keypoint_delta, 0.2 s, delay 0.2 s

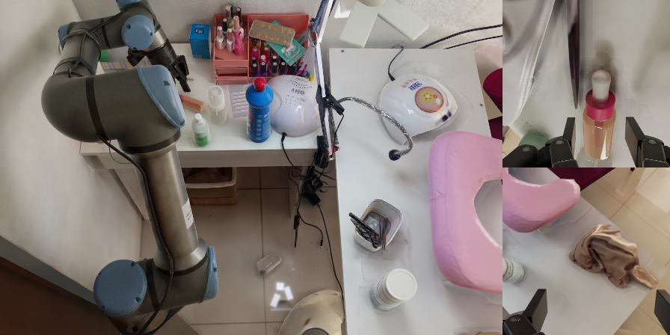R 464 822 -31, 35 88 31, 68 -1 -73, 88. L -202 1200 779, 34 87 -37, 39 23 89, 44. Camera 1240, 0 91 41, 100 0 0

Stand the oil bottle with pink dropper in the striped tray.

L506519493498498495502500503
